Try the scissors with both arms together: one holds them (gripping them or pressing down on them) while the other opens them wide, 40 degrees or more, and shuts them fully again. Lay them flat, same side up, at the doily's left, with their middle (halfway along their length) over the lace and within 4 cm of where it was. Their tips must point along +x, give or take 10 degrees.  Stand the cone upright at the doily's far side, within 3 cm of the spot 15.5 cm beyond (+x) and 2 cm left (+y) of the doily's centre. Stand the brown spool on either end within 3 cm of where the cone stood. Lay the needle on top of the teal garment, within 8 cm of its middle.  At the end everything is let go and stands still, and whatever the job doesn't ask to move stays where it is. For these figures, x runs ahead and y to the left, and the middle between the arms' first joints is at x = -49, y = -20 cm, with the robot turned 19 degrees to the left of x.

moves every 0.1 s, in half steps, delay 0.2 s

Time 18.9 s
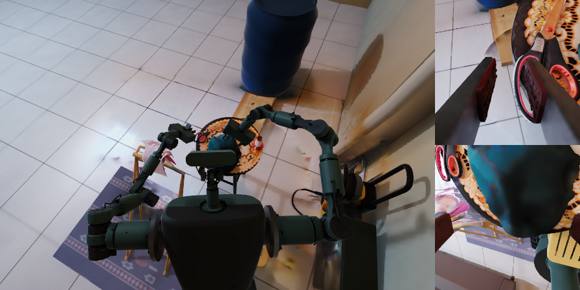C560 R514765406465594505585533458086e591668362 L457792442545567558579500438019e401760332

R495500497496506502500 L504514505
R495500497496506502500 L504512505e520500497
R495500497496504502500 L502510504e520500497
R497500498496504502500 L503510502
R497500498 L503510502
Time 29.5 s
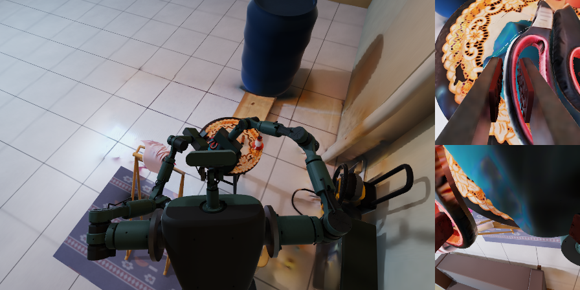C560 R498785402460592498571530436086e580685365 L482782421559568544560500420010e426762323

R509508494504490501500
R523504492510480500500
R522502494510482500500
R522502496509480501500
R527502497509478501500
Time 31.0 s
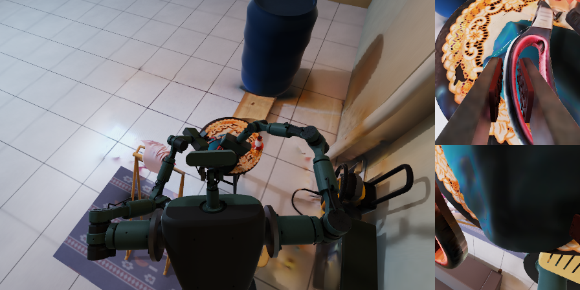C560 R510789400460592498589538474086e591687367 L482782421559568544560500420010e426762323

R510502503503494500500
R507502500
R508500503503494500500
R506500502504492501500
R508500503504494501500
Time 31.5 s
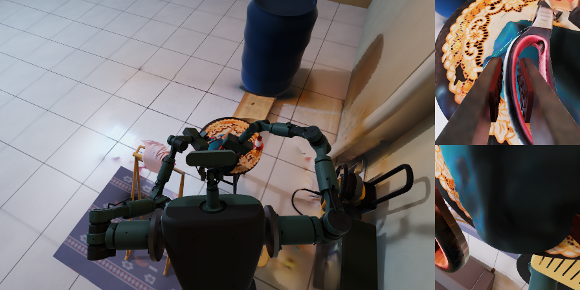C560 R512789401460592498590539482086e594687367 L482782421559568544560500420010e426762323

R510500503503494500500
R510500503503492500500
R508500503502492501500
R508502503502494501500
R510502503503494500500
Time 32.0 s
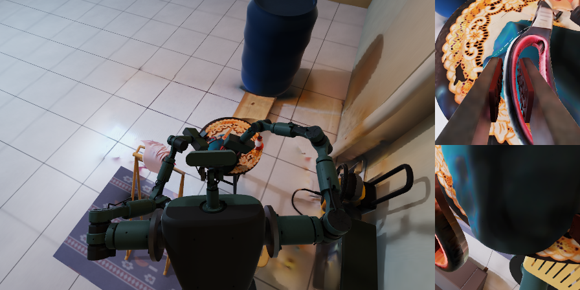C560 R514789401460591498591540489086e595687367 L482782421559568544560500420010e426762323

R506500502
hold
hold
hold
hold
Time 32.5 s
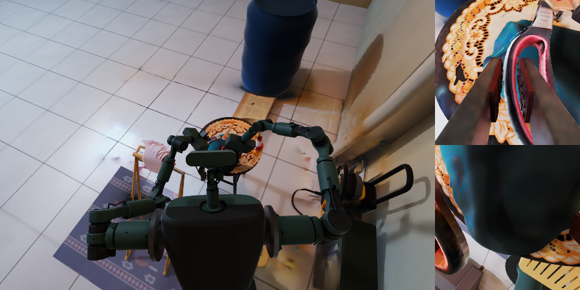C560 R516789402460592498591540492086e596688367 L482782421559568544560500420010e426762323

R490500497497508500500
R477500494493518500500
R474500491491520499500
R473498493490520500500
R472498497490522500500
R473498496491522499500
R475498497491520499500
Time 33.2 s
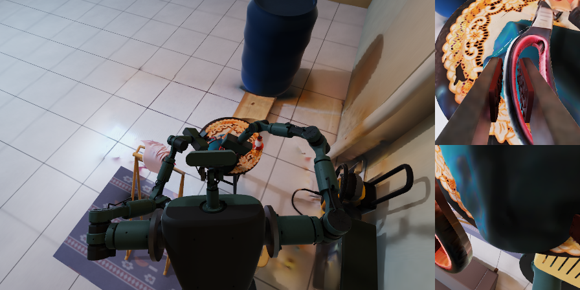C560 R510789400460591498589538474086e592687367 L482782421559568544560500420010e426762323

R477498501493518500500
R479498502493518500500
R483498500493514500500
R483498503494512501500
R485500504494514501500
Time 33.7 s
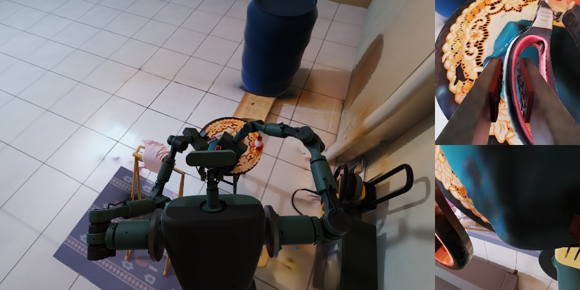C560 R504789400460592498583535456086e586686366 L482782421559568544560500420010e426762323

R486500502494512498500
R487500501496510499500
R489498502496510499500
R490498503496510499500
R492500501497506500500
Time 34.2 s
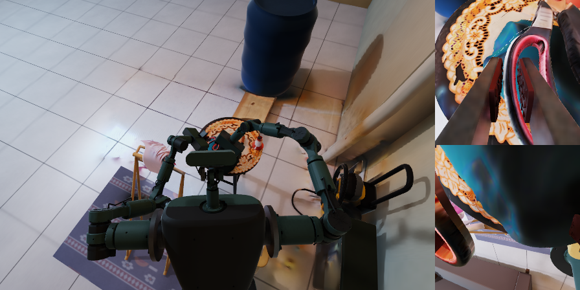C560 R501788401460592498577533446086e582687366 L482782421559568544560500420010e426762323

R492500501497506500500
R492500501497508500500
R492498504497508500500
R492498504496508499500
R490500503496508499500
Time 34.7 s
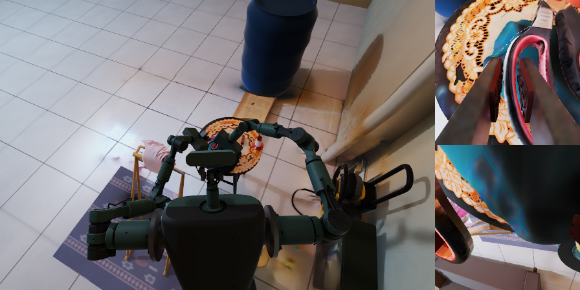C560 R499788402460592499573531439086e579687366 L482782421559568544560500420010e426762323

R490500503496508499500
R493500503497508500500
R493500503497508500500
R492498504497508500500
R494498501
